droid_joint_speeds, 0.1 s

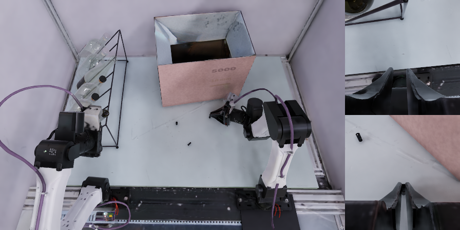R joints 5 114 34 61 -59 -17, 364 -135 42, 42 89 -17, 91 -42 0, 6. L joints -4 40 60 -77 1 2, 131 295 206, 56 -6 -83, -12 -99 0, 19. Camera -183 9 954, 51 3 -86, 2 -100 -3

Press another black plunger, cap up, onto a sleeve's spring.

[0.00, 0.00, 0.00, 0.00, 0.00, 0.00, 1.00, 0.00, 0.00, 0.00, 0.00, 0.00, 0.00, 0.77]
